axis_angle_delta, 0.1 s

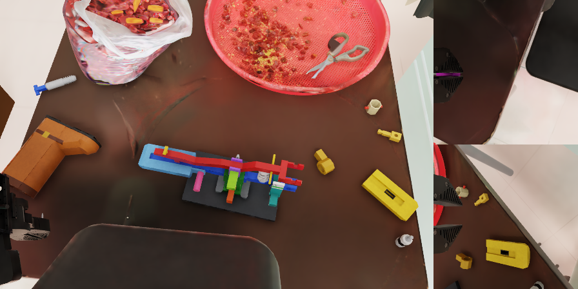R 441 -491 180, 34 37 -87, -74 68 0, 28. L 215 333 76, 10 2 -99, -35 94 -2, 5. Camera 73 -45 819, 45 4 -89, 9 -100 0

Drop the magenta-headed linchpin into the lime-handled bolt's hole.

right position: 0.0 0.0 0.0; rotation: 0.60 -0.01 0.80 0.1; gripper: 2.9
left position: 2.0 -2.2 0.9; rotation: -0.45 0.84 0.30 4.9; gripper: 0.0
